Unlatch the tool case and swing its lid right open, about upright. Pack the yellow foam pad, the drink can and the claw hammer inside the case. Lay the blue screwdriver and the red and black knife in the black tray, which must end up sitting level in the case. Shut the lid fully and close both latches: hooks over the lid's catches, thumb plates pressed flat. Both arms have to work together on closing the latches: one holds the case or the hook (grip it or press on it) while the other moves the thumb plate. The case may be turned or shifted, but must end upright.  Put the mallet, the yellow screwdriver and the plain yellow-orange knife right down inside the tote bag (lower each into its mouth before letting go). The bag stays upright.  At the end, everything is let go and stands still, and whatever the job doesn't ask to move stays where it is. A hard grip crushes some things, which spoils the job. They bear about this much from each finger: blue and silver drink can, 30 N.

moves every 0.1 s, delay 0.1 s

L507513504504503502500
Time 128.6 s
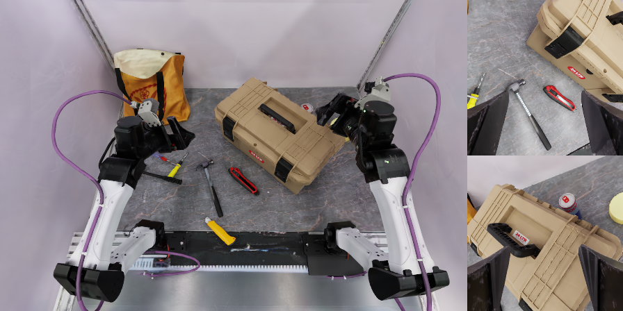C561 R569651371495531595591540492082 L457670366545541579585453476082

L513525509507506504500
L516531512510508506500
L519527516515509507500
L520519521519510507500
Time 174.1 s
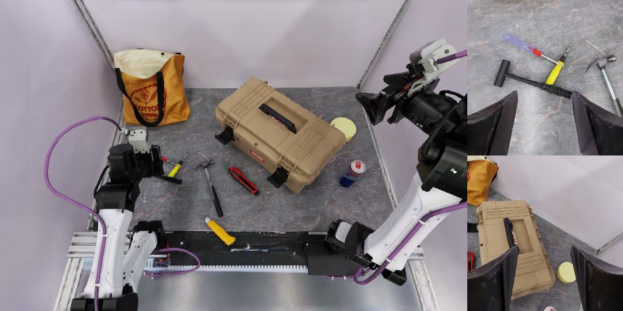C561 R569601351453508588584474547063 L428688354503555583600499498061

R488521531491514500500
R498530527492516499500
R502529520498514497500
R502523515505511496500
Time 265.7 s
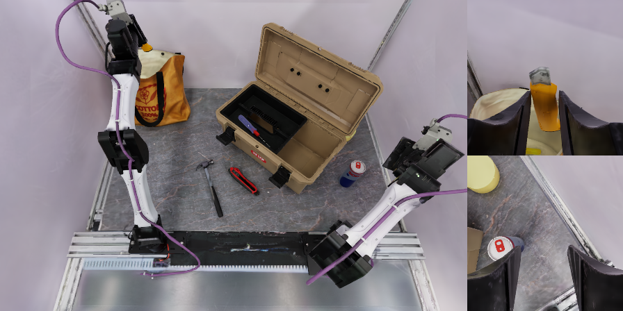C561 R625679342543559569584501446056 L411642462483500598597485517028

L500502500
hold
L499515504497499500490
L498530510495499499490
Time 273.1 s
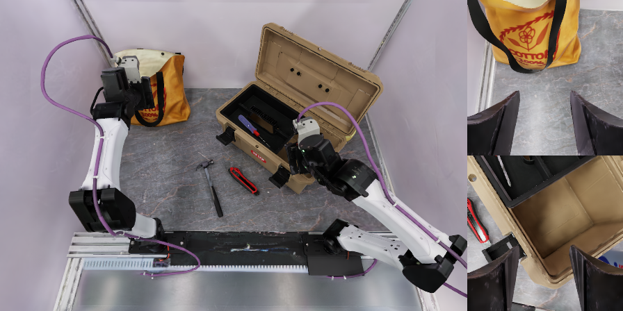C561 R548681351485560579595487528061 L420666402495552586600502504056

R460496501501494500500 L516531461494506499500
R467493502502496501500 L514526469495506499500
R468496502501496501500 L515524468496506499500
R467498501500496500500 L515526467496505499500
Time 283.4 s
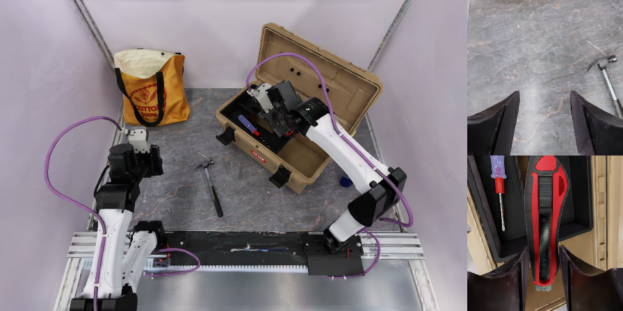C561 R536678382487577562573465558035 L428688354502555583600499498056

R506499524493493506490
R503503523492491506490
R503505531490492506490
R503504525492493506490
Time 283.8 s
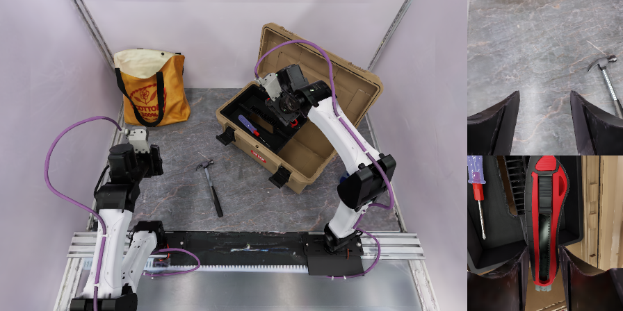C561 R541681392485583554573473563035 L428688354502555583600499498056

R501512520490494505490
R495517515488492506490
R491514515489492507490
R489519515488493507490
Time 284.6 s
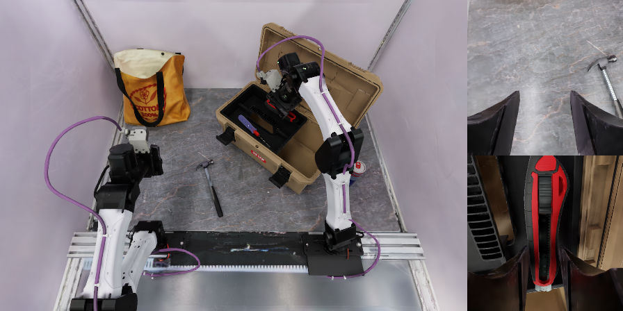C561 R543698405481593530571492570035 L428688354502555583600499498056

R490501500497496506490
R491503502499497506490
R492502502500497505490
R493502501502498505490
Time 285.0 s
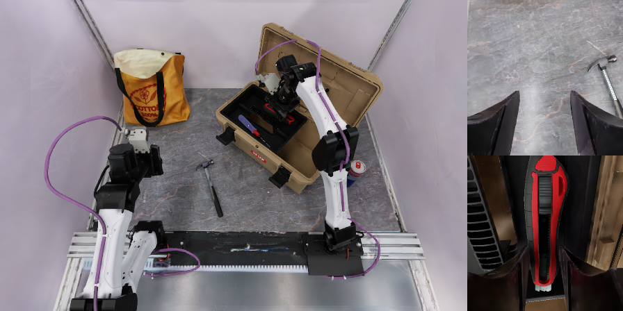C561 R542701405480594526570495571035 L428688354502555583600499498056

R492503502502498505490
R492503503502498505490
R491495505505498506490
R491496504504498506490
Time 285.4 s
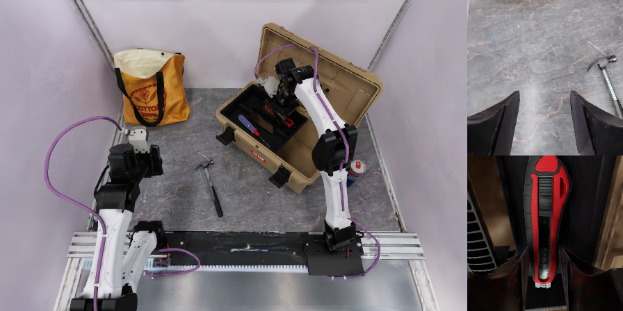C561 R542705405480595524570497571034 L428688354502555583600499498056

R491495503504498506490
R492491501504498506490
R492489501504498506490
R493488500504498505490
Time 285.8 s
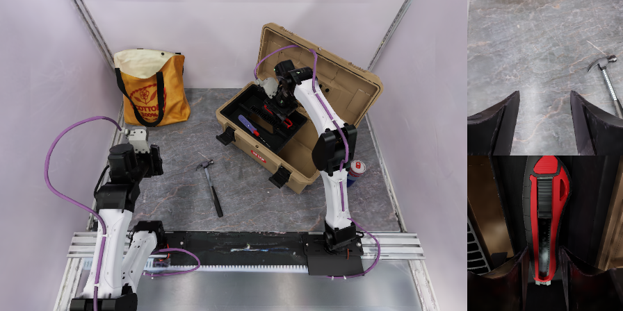C561 R542707406480595525570496571034 L428688354502555583600499498056

R493488500503498505490
R493488500503498505490
R493488500503498505490
R494488500503498504490
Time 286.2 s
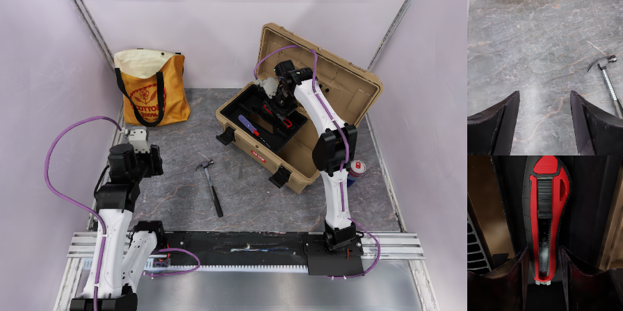C561 R541707406479594525570497571034 L428688354502555583600499498056

R496488500503499503490
R498489501503499502490
R499491501
R500496501
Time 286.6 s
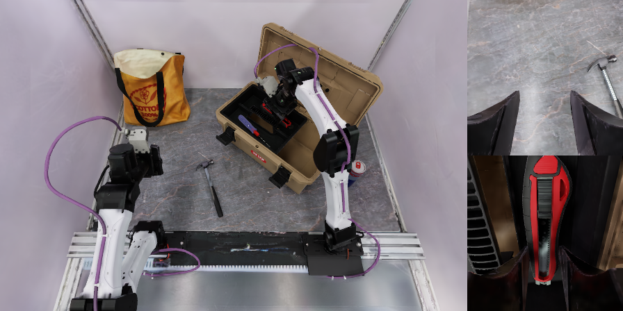C561 R540704406475593526569498572034 L428688354502555583600499498056

hold
R501502501
R501502501
R501502501
R501502501
R501502501
R501502501
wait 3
R501502501500500500514
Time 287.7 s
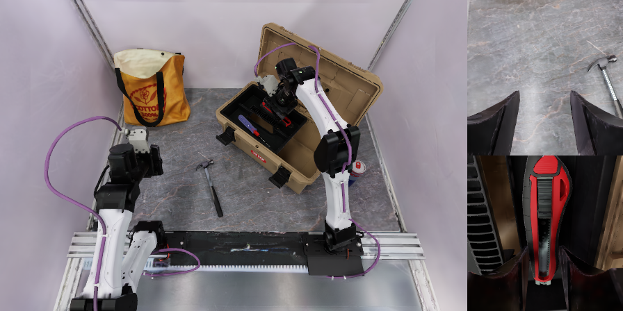C561 R540703406475593527569498573034 L428688354502555583600499498056

R501501501500500500514
R501501501500500500512
hold
hold
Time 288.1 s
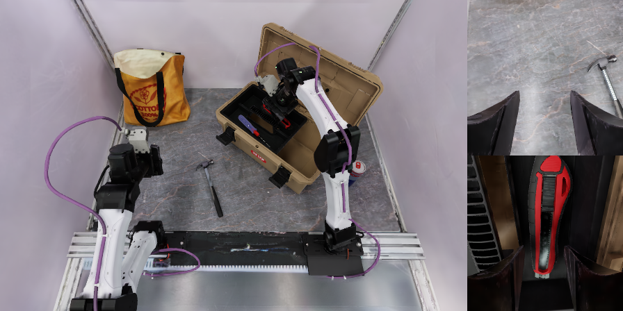C561 R540703406475593527569498573047 L428688354502555583600499498056

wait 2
R500493498
R500485496
R498478493501501500500
R497479487501502501500
R494480479501502501500
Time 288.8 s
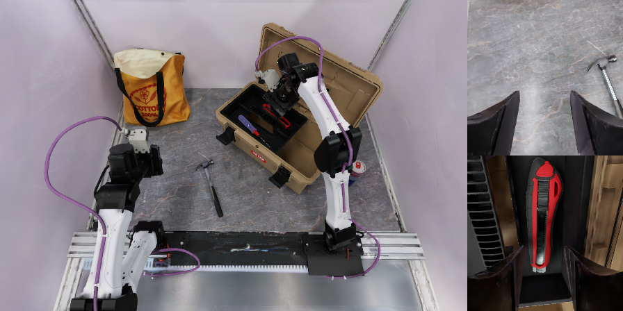C561 R540697408473591532569495572047 L428688354502555583600499498056

R492473475503504503500
R485455470509505506500
R478443469515506508500
R472436467518507510500
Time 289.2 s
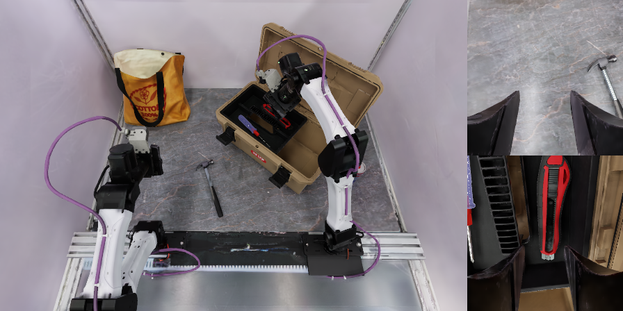C561 R539691402472590535570495571047 L428688354502555583600499498056

R470434467519508510500
R469436468518509511500
R470440467517509511500
R470445465515510510500
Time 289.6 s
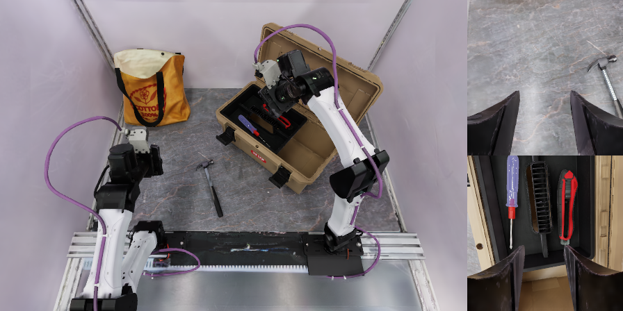C561 R528667390464576554573487567047 L428688354502555583600499498056

R470446464514511510500
R470447463514511510500
R470445463514512510500
R471445460514512511500
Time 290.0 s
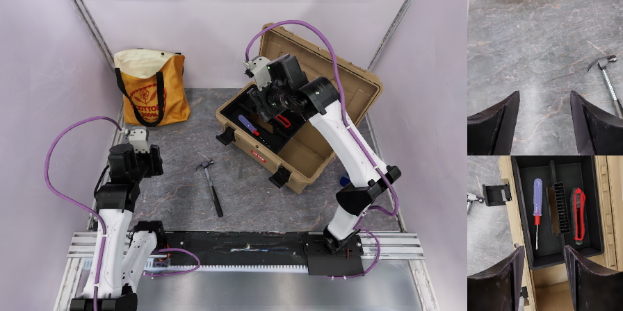C561 R518654379461566564576484563047 L428688354502555583600499498056

R472446457514513511500
R478458459511513509500
R483469463509513507500
R487478469507513505500
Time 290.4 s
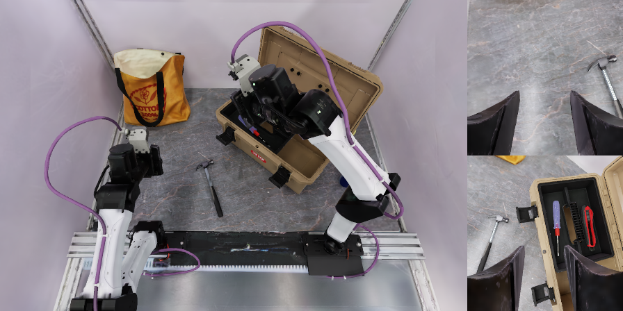C561 R506637365456551574580484558047 L428688354502555583600499498056

R493490481504512503500
R488496480503511502500
R484502478503511501500
R477502471504510502500
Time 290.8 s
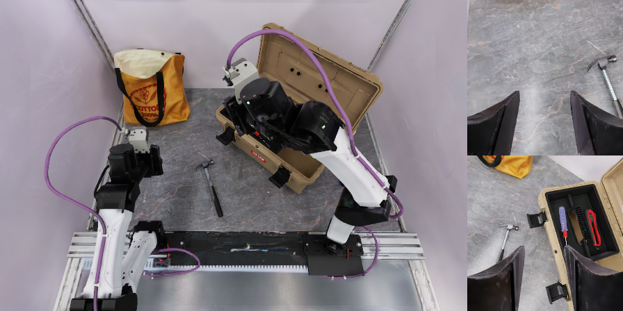C561 R501630356458544580584485552047 L428688354502555583600499498056

R480504476504508501500
R483506478504509502505
R484507479505511502505
R478510473505511503500
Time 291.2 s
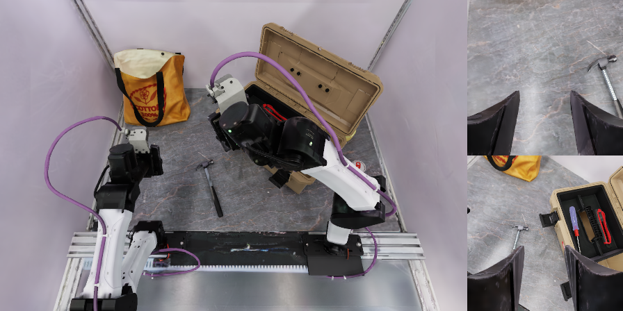C561 R494630347458540581585485551049 L428688354502555583600499498056

R479512478504508502500
R479517480504509502500
R482518481505510502500
R477519475506510504500
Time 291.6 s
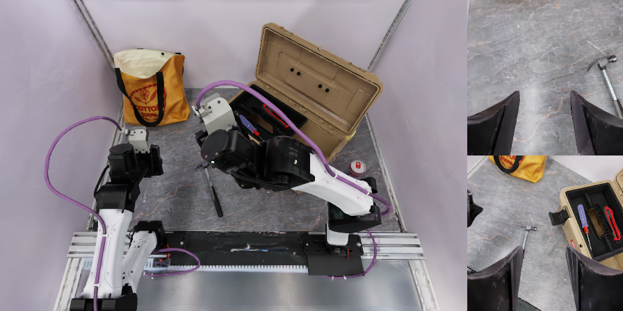C561 R487633339460537584586485548051 L428688354502555583600499498056

R478517477505507504500
R476523480505508504500
R478527483505509504500
R475531478506509505500
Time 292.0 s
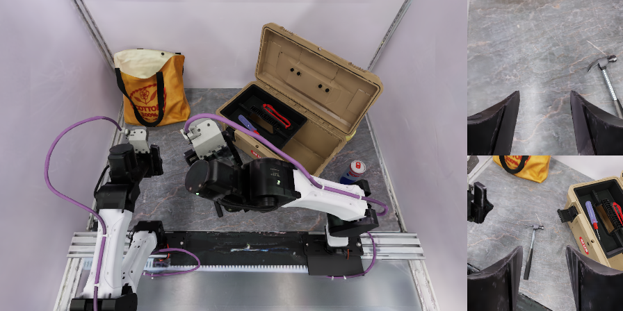C561 R481638331462533586588486545051 L428688354502555583600499498056

R478527480505507504500
R478531482505507504500
R481533487505507505500
R481539486505508505500
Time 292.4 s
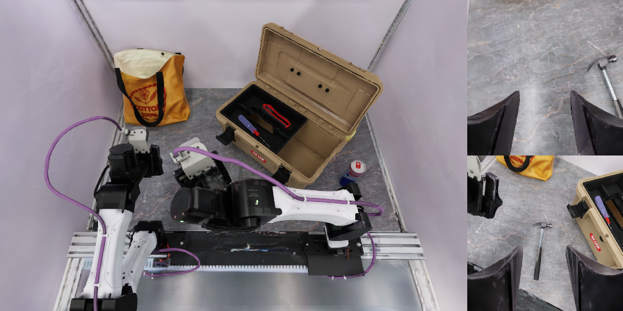C561 R475645325462530587589487543051 L428688354502555583600499498056

R485531487505506504500
R487529491504506506500
R489534496505506506500
R490544498505506505500
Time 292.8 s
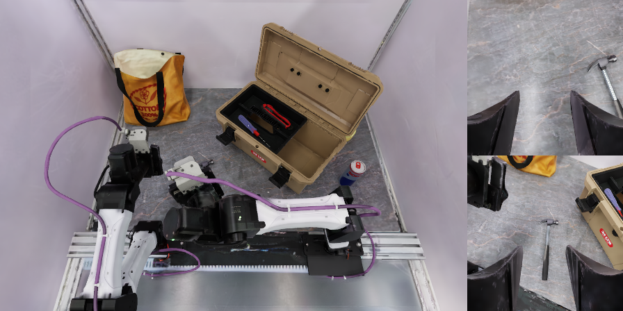C561 R470655321464529589590487541051 L428688354502555583600499498056

R493533497504505505500
R496525501504505508500
R498523504504505510500
R500536508504505508500
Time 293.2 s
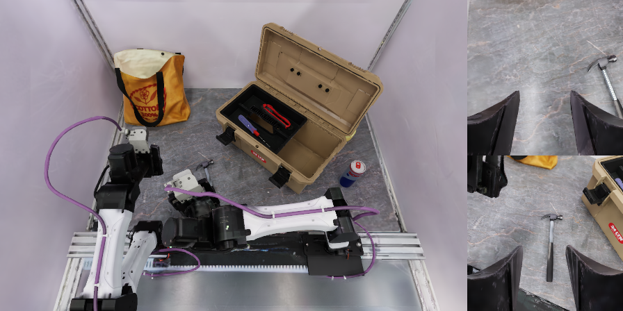C561 R467669321465528590591487539051 L428688354502555583600499498056

R502526507504505507500
R502521511503505508500
R504519516503505508500
R508530521503505507500
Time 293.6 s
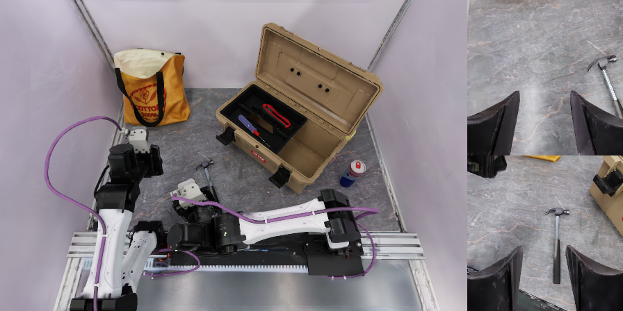C561 R466681322465526590592490538051 L428688354502555583600499498056

R508524517503505505500
R506523517502503505500
R504522516501502506500
R507533520500502505500
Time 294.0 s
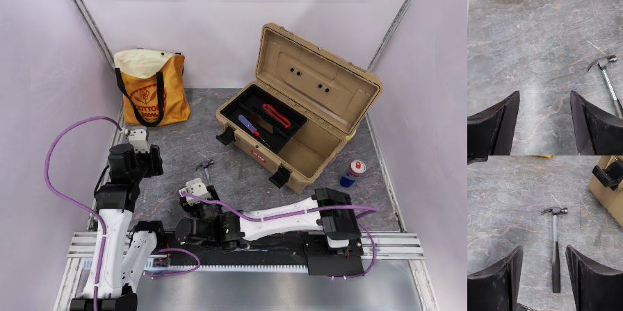C561 R468691328467524592593493535051 L428688354502555583600499498056

R507526516500502503500
R505526516499501504500
R503529516499501504500
R507542519498501502500
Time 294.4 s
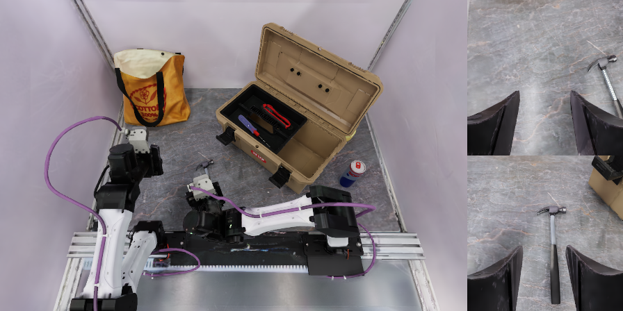C561 R470698333468524592594496533051 L428688354502555583600499498056

R507537517
R506540516498500500500
R504538512
R505539512498499500500
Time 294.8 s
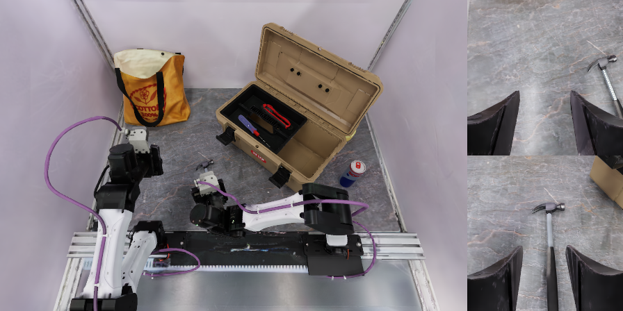C561 R472707339469525592595499532051 L428688354502555583600499498056

R506538512
R505528507
R504524504
R503522501
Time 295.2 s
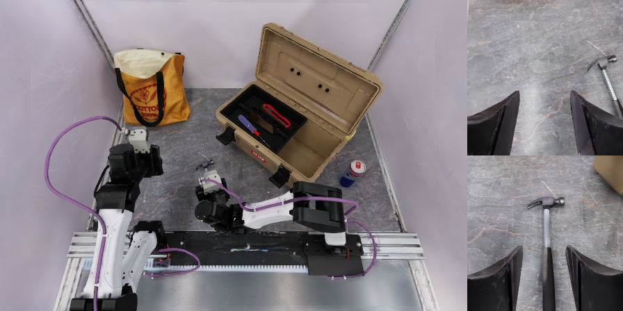C561 R473714343468526591595500533051 L428688354502555583600499498056

R505524501
R507526502500501497500
R508524502500501497500
R507522502500501497500
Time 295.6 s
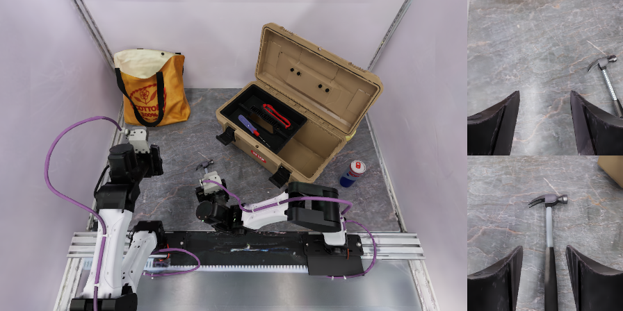C561 R472717343468526591594501533051 L428688354502555583600499498056

R508522501500501497500
R508522501500501497500
R508520500500500496500
R508517500500500496500
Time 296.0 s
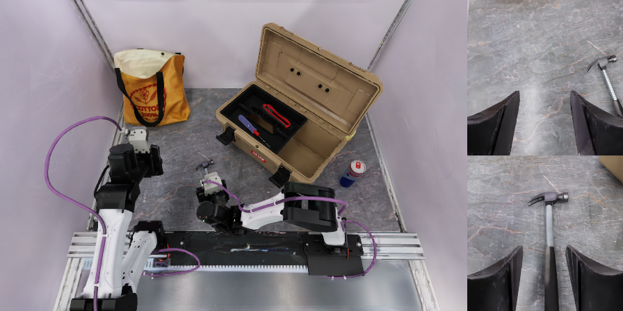C561 R472720344468526591594502533051 L428688354502555583600499498056

R508514500500501496500
R508514500500501497500
R508514500500501496500
R508513500500501497500
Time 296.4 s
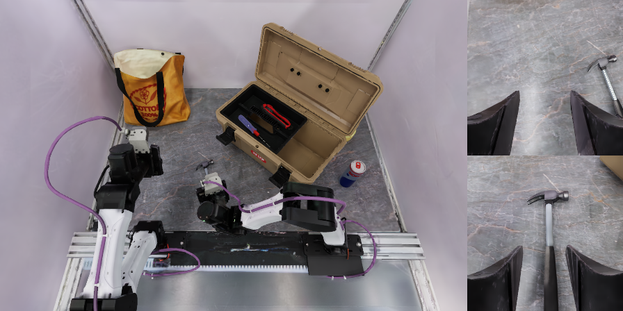C561 R472721344467526591594501533051 L428688354502555583600499498056

R505508500
R503502501
R501498501
R501498501
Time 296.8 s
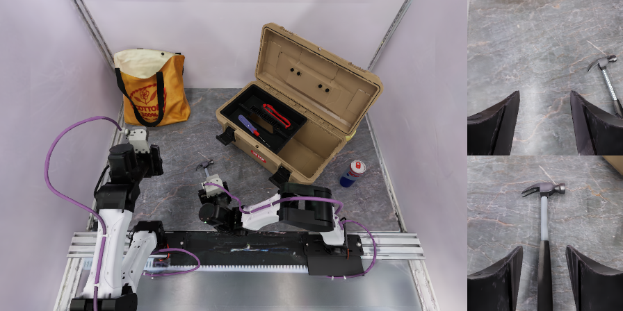C561 R474724344468527591594499533051 L428688354502555583600499498056

hold
hold
hold
R501507501
R501515502500500500500
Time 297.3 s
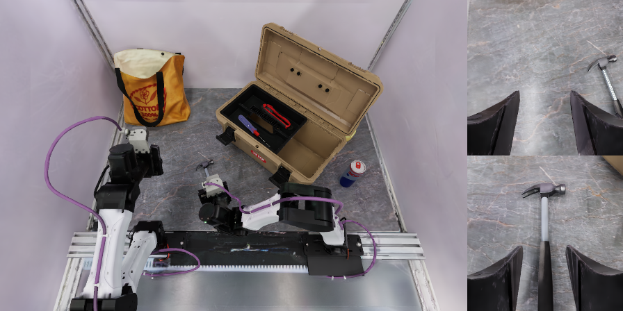C561 R474724344468527591594499533051 L428688354502555583600499498056

R501515502
R501518501
R499514500500498500500
R497512499
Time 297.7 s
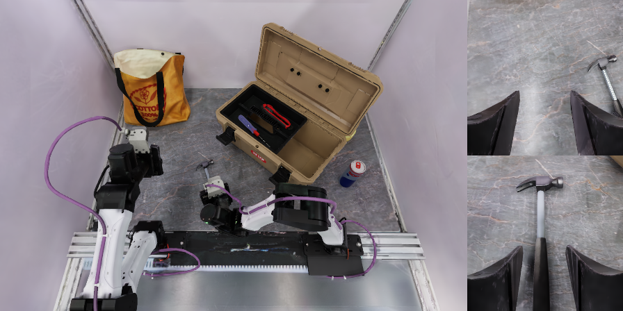C561 R475729344469527591595499533051 L428688354502555583600499498056

R498513499
R497509499
R496508498
R496507498
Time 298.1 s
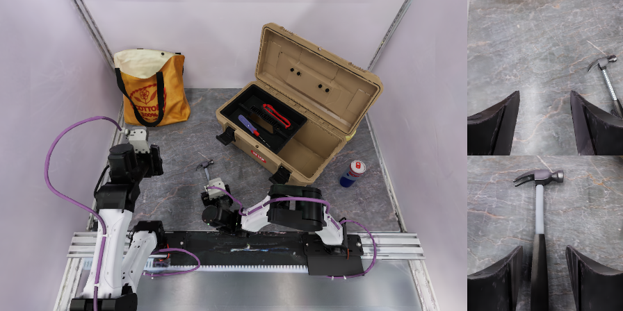C561 R475732344469526591594498533051 L428688354502555583600499498056

R496510498
R497512498
R497510498
R497506498
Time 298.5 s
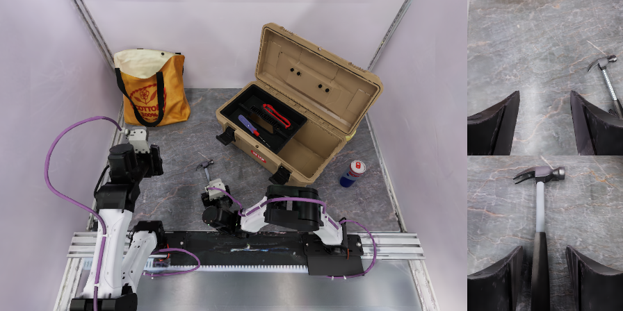C561 R475734344469526591595499533051 L428688354502555583600499498056

R497503498
R497502498
R497502498
R497502498
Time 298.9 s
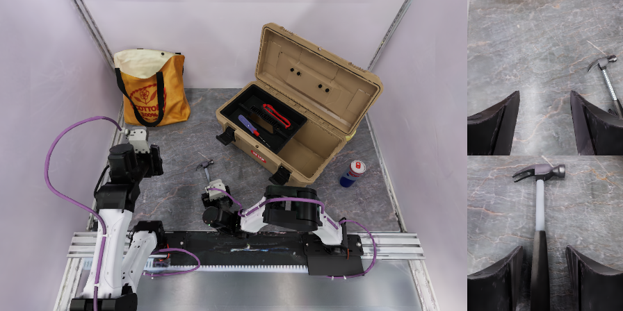C561 R475735345469526591595499533051 L428688354502555583600499498056

R497503498
R497502498
R498502498
R498501499
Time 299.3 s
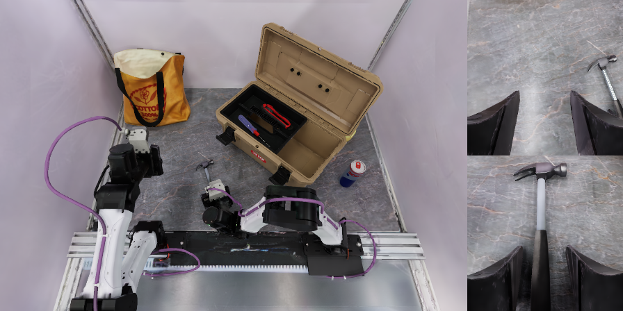C561 R475735344468526591594499534051 L428688354502555583600499498056

hold
hold
hold
hold
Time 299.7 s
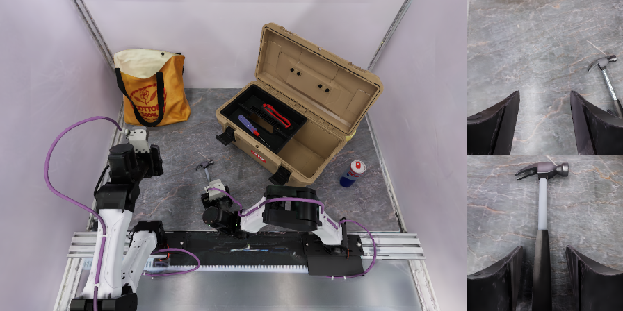C561 R474735344467526591594499534051 L428688354502555583600499498056

R500501499500499499460
R500501499500500499460
R500500500500500499460
R501500500500500499482
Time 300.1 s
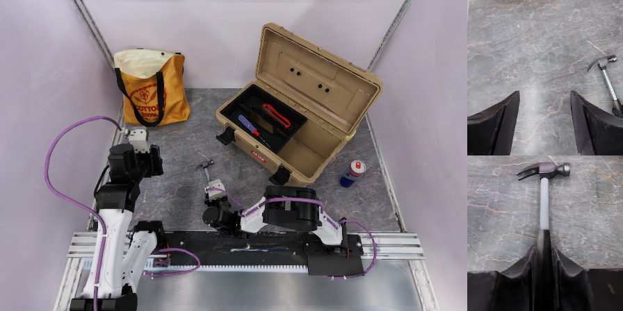C561 R474735344466527590594499535018 L428688354502555583600499498056

R501500500500500499482
R501501500500500499482
R502481499500499499490
R502461498500497499490
R507440492499493498490
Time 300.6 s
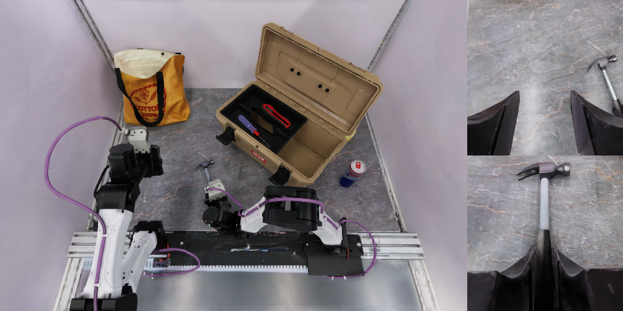C561 R474735344467528590593497536018 L428688354502555583600499498056

R511420487499491499490
R507427490500493504490
R513427487501494505490
R521435481500494502490
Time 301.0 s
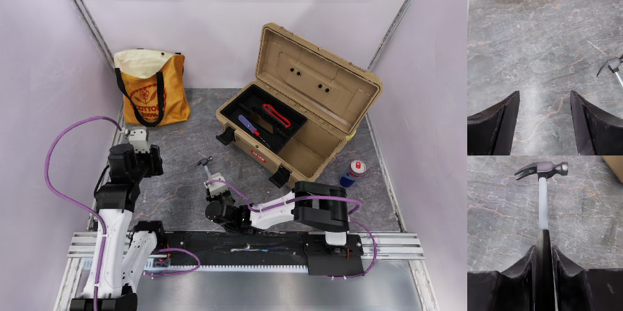C561 R477719341461531587591495542018 L428688354502555583600499498056

R535437477498493498490
R542427478497493499490
R547423485497495501490
R553430492496497499490
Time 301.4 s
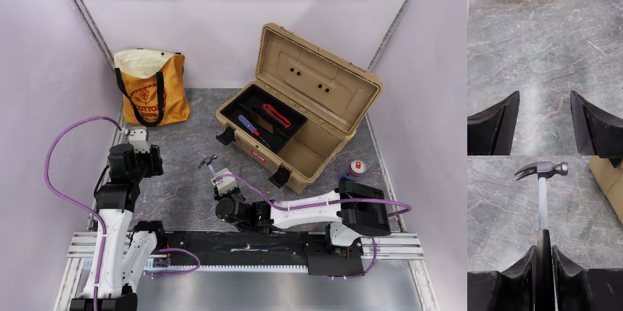C561 R487703335456535583587492549018 L428688354502555583600499498056

R555438498495498497490
R555440503494499496490
R557438509493502497490
R560438511493503497490
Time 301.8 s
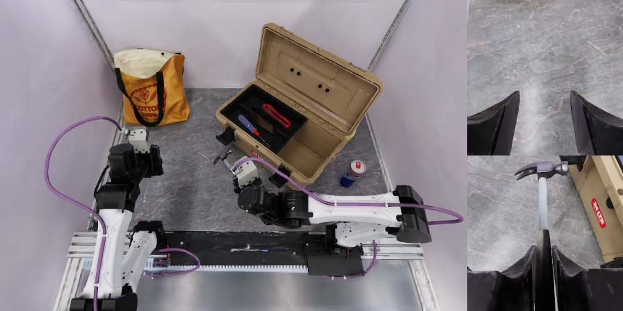C561 R503687334456543579584490553018 L428688354502555583600499498056

R563441512493503496490
R565446512492503495490
R561455511493503495490
R554462508494503496490
